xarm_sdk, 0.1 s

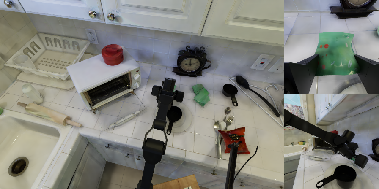R 516 -291 40, 65 -38 -66, -51 -86 0, 62. Camera -7 -6 820, 56 -12 -82, -23 -97 -1
arm.set_servo_cartesian([516.4, -291.2, 39.7, -180.0, -48.7, -30.5])
arm.set_gripper_position(615)

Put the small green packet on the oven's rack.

arm.set_servo_cartesian([506.7, -246.6, 66.6, -178.1, -53.2, -26.6])
arm.set_gripper_position(567)
